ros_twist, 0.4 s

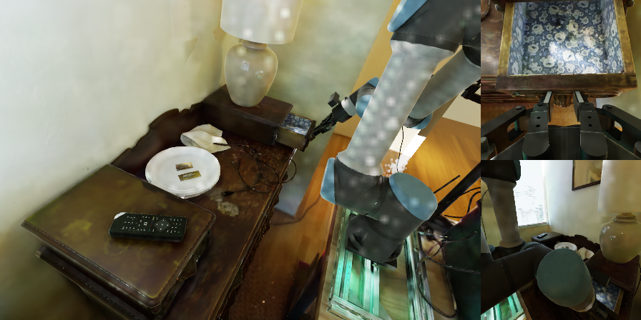R 269 -423 74, 50 1 -87, 1 -100 0, 26. Camera 260 552 609, 26 -72 -64, -90 -43 12

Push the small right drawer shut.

twist: {linear: {x: 0.049, y: 0.002, z: -0.001}, angular: {x: 0.00, y: 0.00, z: 0.00}}
gripper: {position: 0.026}
